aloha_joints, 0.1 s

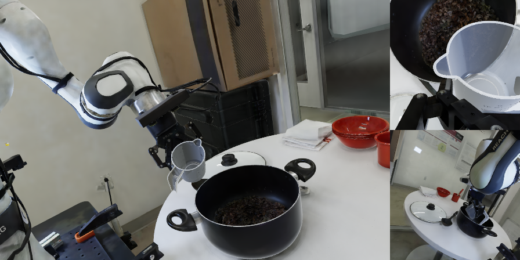R joints 92 44 -60 -149 36 161 -73, 417 43 159, 13 -45 -88, -95 20 -24, 73. Camera 93 -501 469, 52 79 -32, 76 -60 -23
[1.610, 0.775, -1.048, -2.605, 0.629, 2.803, -1.272, 0.87]

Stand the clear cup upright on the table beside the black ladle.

[1.749, 0.984, -1.042, -2.509, 0.522, 2.670, -1.181, 0.40]
